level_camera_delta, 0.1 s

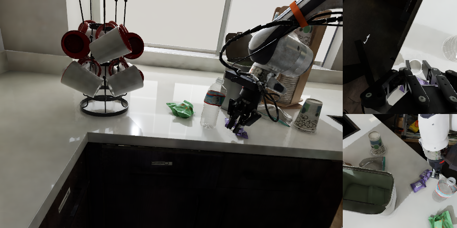R 257 348 696, -31 94 -15, -44 0 90, 29. Camera 385, 4 41 91, 99 -11 0

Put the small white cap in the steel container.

R524420534508481506471
